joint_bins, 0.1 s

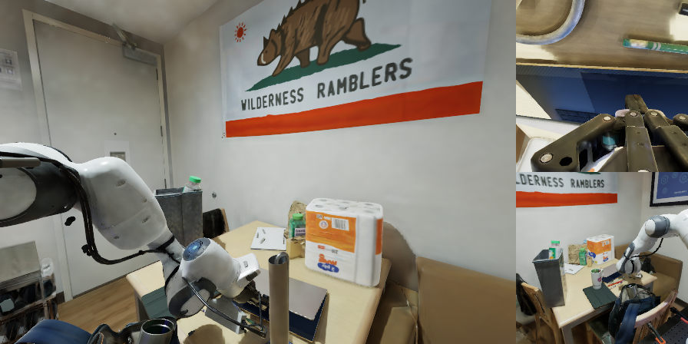R joints -14 51 3 -104 8 194 -29, 748 -173 51, 61 -13 -79, -3 98 -18, 3. Camera 300 -548 560, 75 65 -11, 66 -75 -2

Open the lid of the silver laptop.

128 126 128 128 128 128 128 6
